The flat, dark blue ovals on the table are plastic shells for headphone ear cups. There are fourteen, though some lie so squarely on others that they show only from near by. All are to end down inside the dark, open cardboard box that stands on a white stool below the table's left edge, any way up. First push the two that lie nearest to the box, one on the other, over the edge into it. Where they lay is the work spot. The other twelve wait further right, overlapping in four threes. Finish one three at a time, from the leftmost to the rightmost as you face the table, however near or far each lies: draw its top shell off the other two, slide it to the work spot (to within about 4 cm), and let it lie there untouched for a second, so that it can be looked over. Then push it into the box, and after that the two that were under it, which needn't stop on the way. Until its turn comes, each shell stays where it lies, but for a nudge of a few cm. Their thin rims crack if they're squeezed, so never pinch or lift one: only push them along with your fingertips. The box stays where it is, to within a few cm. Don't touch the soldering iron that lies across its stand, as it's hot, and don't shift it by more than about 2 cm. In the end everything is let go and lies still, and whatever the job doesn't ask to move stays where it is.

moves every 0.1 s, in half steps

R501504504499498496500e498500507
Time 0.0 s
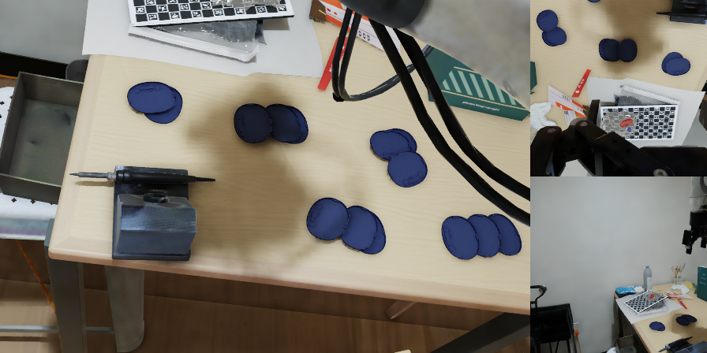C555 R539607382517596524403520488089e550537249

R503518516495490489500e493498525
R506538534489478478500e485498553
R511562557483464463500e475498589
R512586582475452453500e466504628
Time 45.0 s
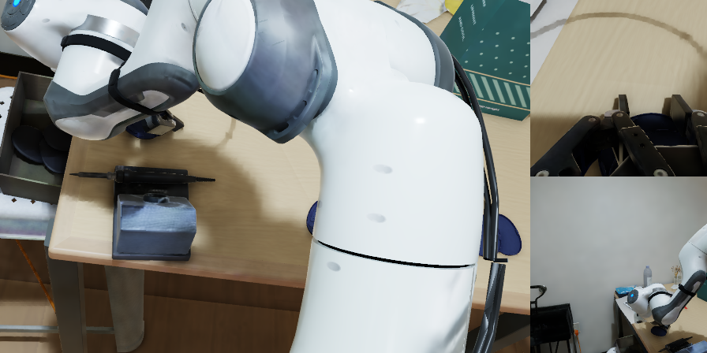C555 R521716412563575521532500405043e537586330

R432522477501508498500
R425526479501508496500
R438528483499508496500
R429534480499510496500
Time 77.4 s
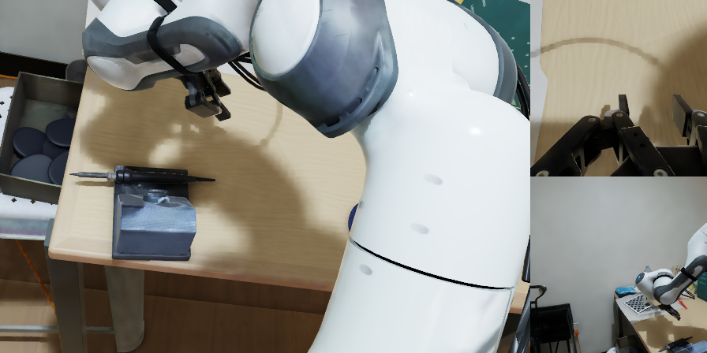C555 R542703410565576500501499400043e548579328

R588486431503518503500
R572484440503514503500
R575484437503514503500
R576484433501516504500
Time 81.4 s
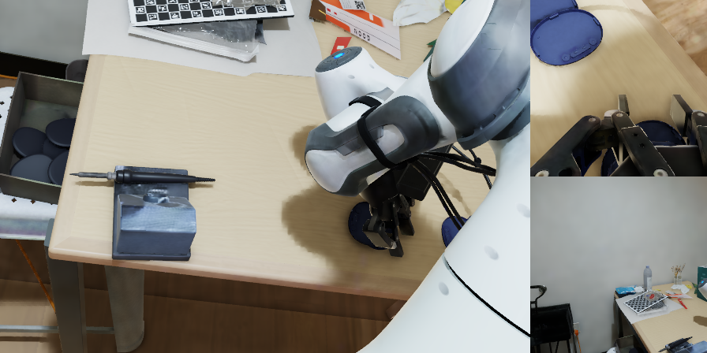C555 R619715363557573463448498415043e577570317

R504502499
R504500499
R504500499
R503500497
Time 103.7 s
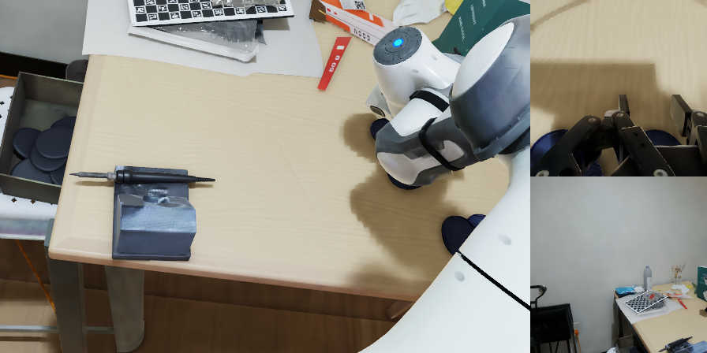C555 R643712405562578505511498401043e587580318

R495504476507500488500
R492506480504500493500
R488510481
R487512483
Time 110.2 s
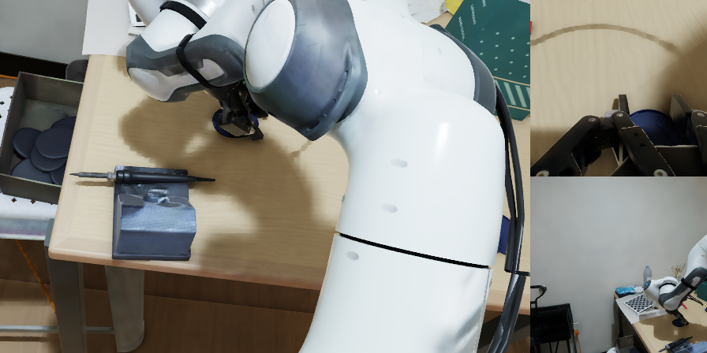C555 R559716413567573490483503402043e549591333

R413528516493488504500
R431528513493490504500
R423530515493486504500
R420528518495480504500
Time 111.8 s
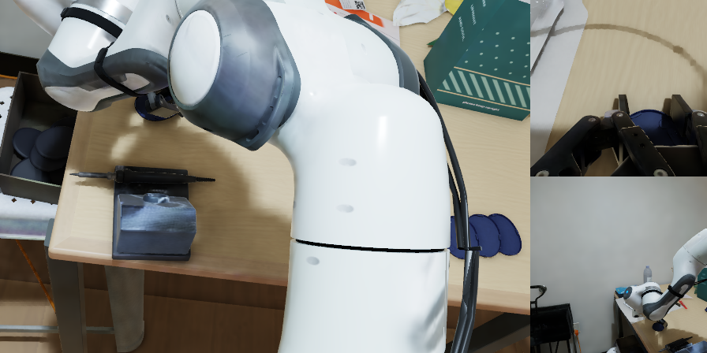C555 R526716420567573513517501402043e535594333

R499480496495496504500
R511482497495498504500
R520486498
R528496496
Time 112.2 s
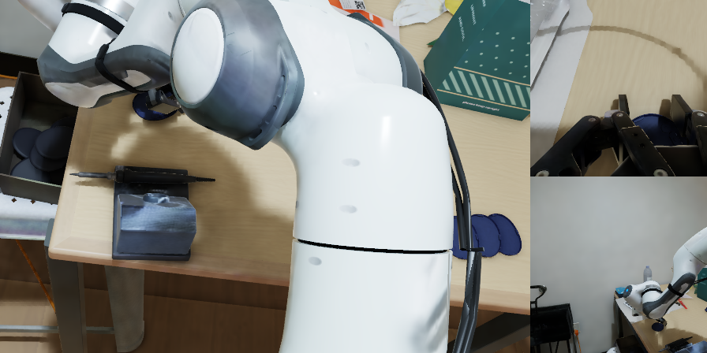C555 R526715421567573513518501402043e535594333

R525504492
R518514490
R510520491
R506524492
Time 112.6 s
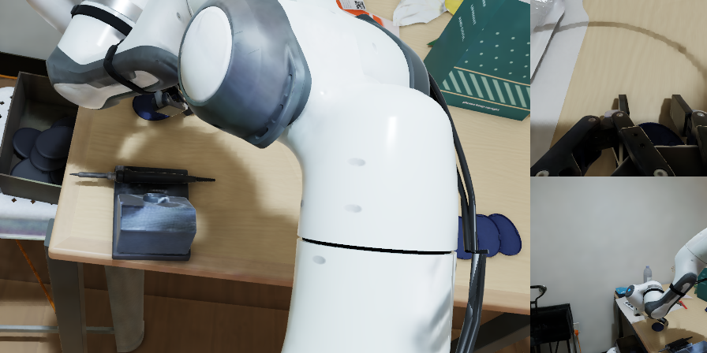C555 R528716421566574512517501402043e537594333

R505520494
R505518496
R505514496
R505514496
R500500500500500500500
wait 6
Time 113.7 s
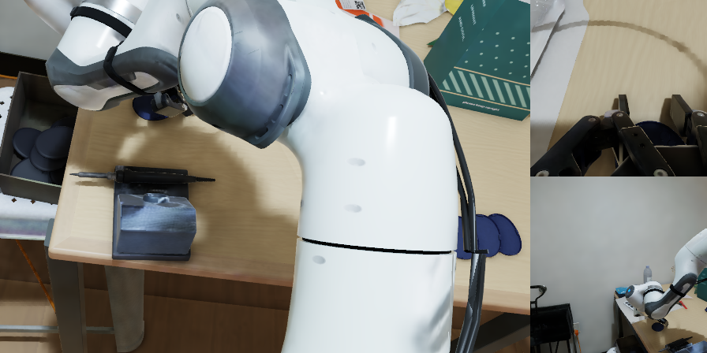C555 R528716421566574513518501402043e537594333

hold
hold
hold
R503502497
R503502497
R501502498
R501502498
R501504498
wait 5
R499514498
R499514498
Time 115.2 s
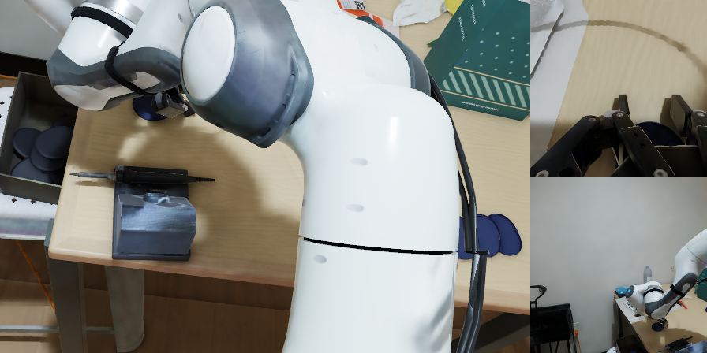C555 R528716420566574513518501402043e537594333

R499514498
R500514500
R491520499
R484524496496500501500
R469522495496498501500
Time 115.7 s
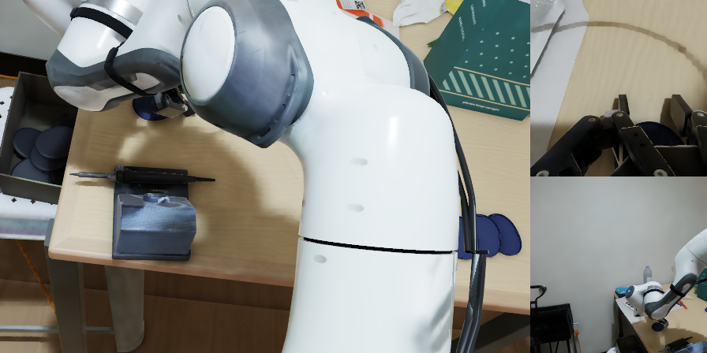C555 R528716420567574513518501402043e537594333

R454520493497494503500
R437518492497494503500
R426516491499494502500
R417516488
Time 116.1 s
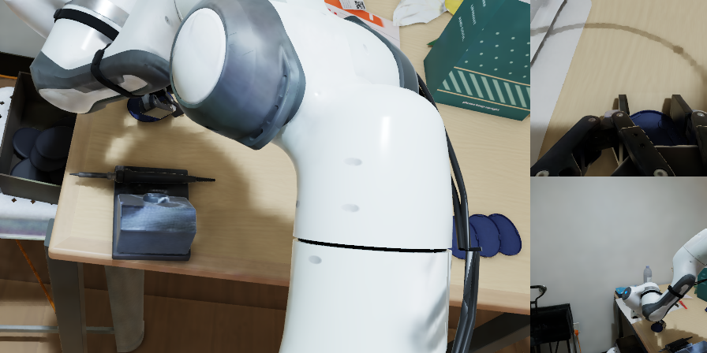C555 R522716419567573514521500402043e534595333

R412520485
R403524484
R396528481
R396528481497502505500
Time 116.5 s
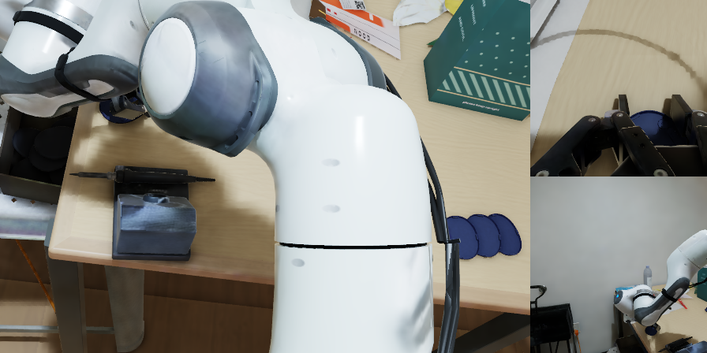C555 R511716417567572516523501403043e528597332

R399532483495502506500
R407528484496502507500
R416532486496500507500
R424530485496500507500
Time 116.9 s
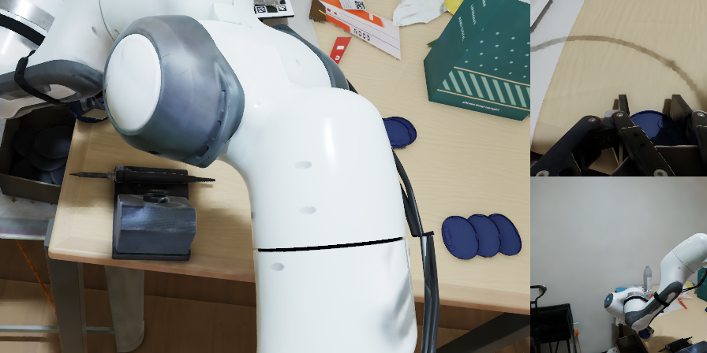C555 R500716415567572518524501403043e522601331

R431528486496500507500
R444532488496502507500
R448526489496502507500
R453524489496502507500
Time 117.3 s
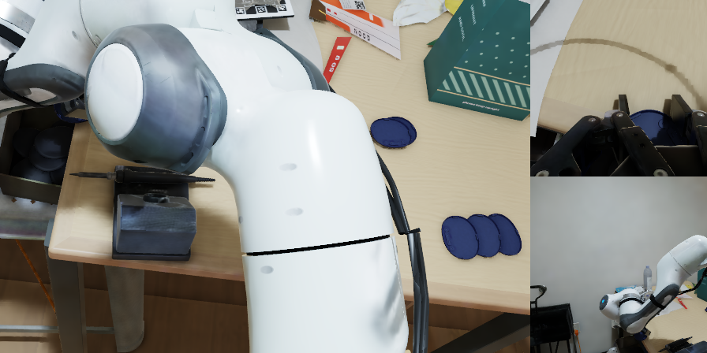C555 R494716414567572518525501403043e519602330

R453520489494502508500
R455518489494500508500
R457514488494500508500
R459512489496500507500
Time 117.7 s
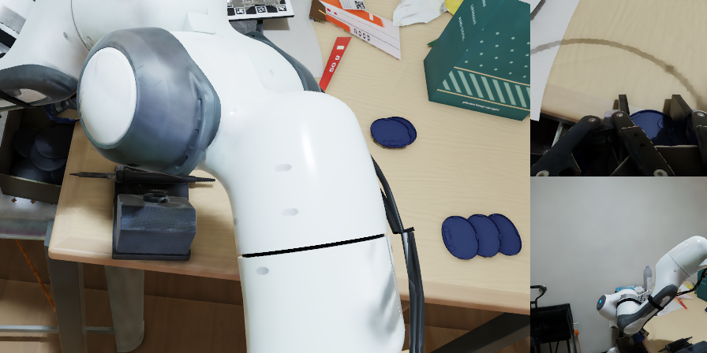C555 R491716413567572518526501403043e518603330

R459512489495500506500
R462512493495500506500
R469512495495502506500
R475512495495502506500
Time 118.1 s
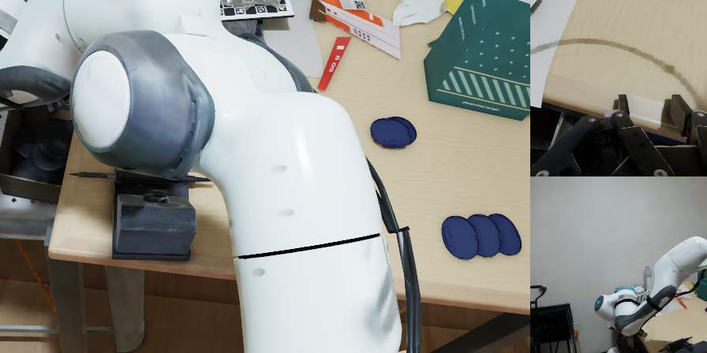C555 R488716413566573519526501403043e517604330

R480510496495502506500
R482510495495502506500
R500500500500500500500
R500500500
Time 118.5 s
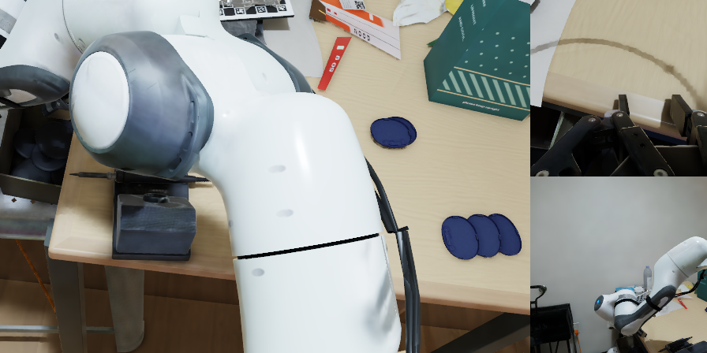C555 R488716412566573518525501403043e517603330

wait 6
R502474501500500500500
R506450500498502501500
R532436501
R559422503498504499500
R582418500498506499500
R601434496496506499500
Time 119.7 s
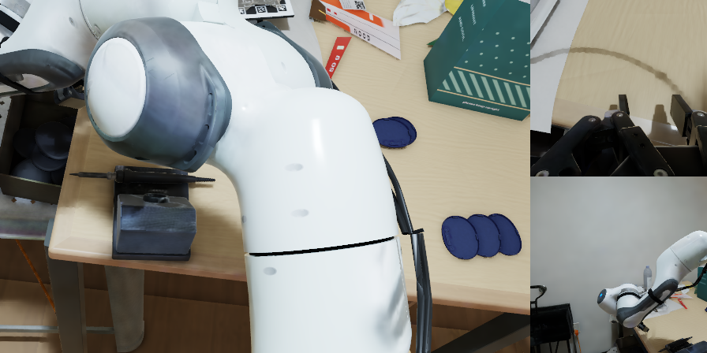C555 R494710415566573516522502402043e521599330

R608450492496504499500
R609464488
R582474488496498501500
R583476489496498501500
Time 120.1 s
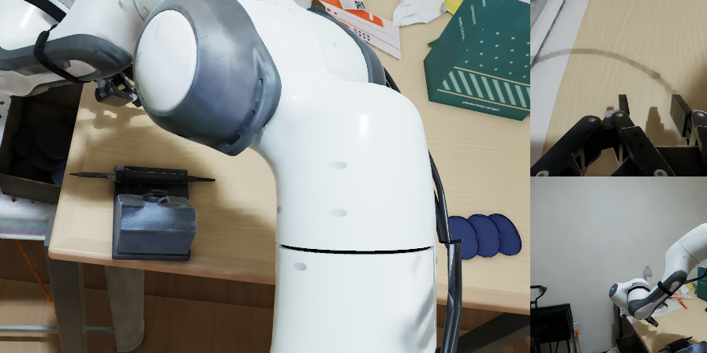C555 R509708415567573512518500402043e529593331

R584474493498498501500
R593472497500498500500
R581472498
R585472499501498502500
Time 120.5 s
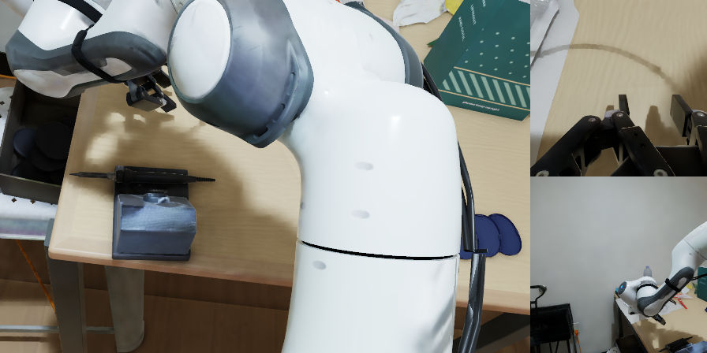C555 R520708415568573509515499401043e535589331

R588472500
R597470502501498502500
R582470500
R584470502502496499500
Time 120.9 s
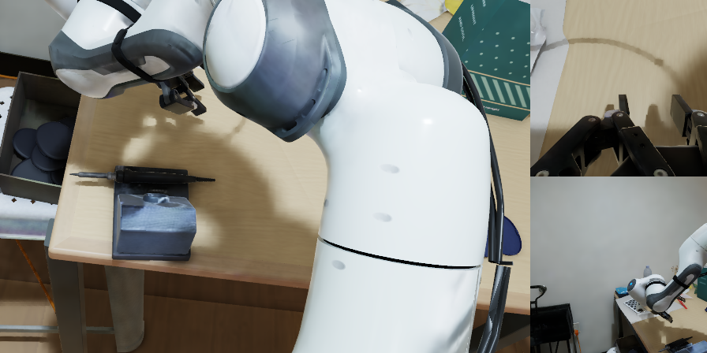C555 R531708415567574507511499401043e540586331

R587472503
R595472502502496499500
R580472503
R584472502
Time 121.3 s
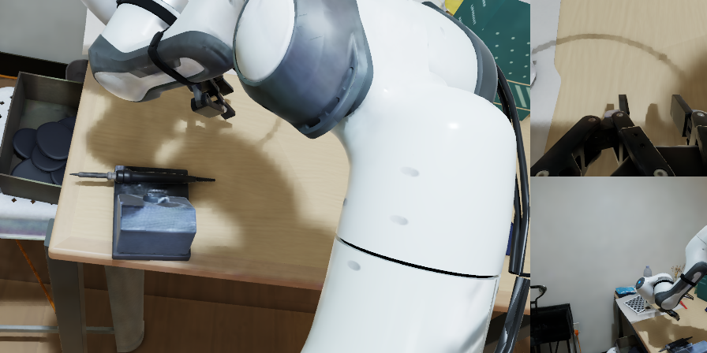C555 R545707416567574506509500400043e546584330

R587470503500496500500
R595470502
R578472503
R581472505500496500500
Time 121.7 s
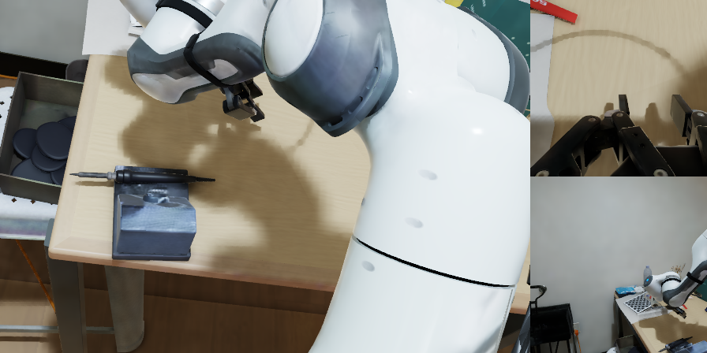C555 R557707416567574504506499400043e551582329

R585472503
R594472505502496499500
R578472503
R580474503500496500500
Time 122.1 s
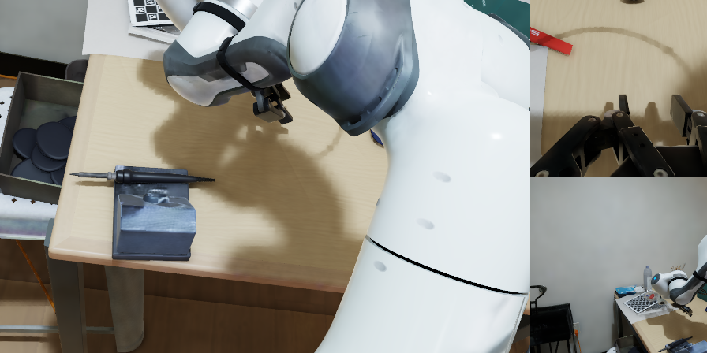C555 R570707417568574502504500400043e556581329

R582472502
R591472504500496500500
R576472504
R581474505501496502500
